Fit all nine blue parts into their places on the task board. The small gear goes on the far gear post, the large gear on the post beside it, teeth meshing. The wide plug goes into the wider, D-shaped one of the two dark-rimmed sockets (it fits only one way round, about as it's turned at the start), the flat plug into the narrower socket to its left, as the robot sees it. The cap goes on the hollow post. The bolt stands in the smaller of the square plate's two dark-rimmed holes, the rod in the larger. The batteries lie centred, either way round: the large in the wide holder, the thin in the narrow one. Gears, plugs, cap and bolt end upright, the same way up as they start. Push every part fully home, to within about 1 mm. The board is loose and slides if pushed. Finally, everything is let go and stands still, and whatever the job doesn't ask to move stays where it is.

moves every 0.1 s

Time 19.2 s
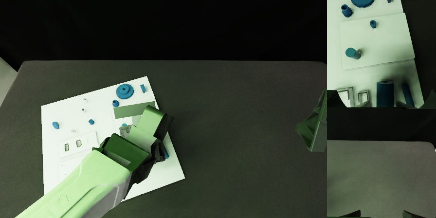C561 R570583284502568573600499498074 L483632286492587549599500516046

L503508506500500500495
L502507505
L502507504
L501507502
L501508502
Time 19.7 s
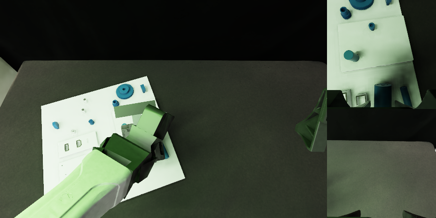C561 R570583284502568573600499498074 L484632287493586550599499517043

L501508501
L501508501
L500506501
L501502502
L501498502
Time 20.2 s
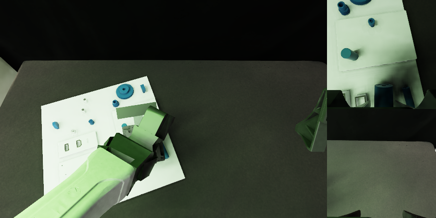C561 R570583284502568573600499498074 L483635286492587548599500517043

L502497503
L502497502
L501498502
hold
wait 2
L500500499500500500460
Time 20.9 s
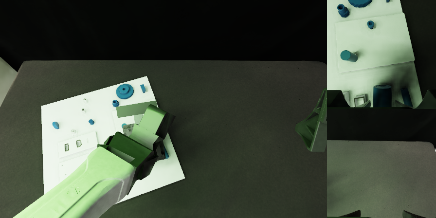C561 R570583284502568573600499498074 L484634287492587549599500517037

L500500499500500500460
L500500499500500500471
L500500499500500500473
L500500499500500500473
L500500499500500500473
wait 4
L499489499
L499478499
L492463496498498499490
